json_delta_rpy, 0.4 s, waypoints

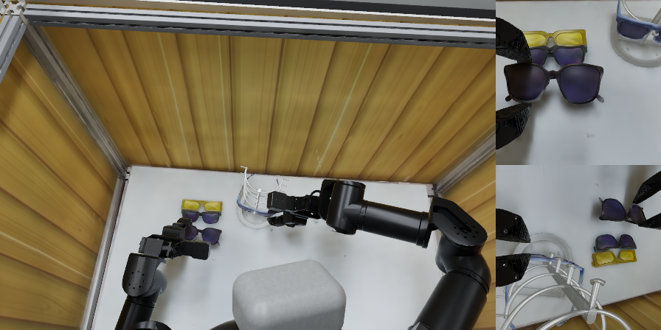R 441 -23 106, 18 48 -86, 98 -10 15, 14. L 391 244 55, 42 -20 -89, -89 11 -44, 55. Camera 41 60 1270, 45 -1 -89, 2 -100 1

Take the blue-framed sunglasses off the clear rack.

{"right": {"position": {"x": 6.0, "y": -8.2, "z": -6.3}, "rotation": {"roll": -1.0, "pitch": -1.6, "yaw": 0.9}, "grip": 0.16}, "left": {"position": {"x": 4.4, "y": 4.0, "z": -5.1}, "rotation": {"roll": 0.8, "pitch": 2.5, "yaw": 1.0}, "grip": 0.48}}
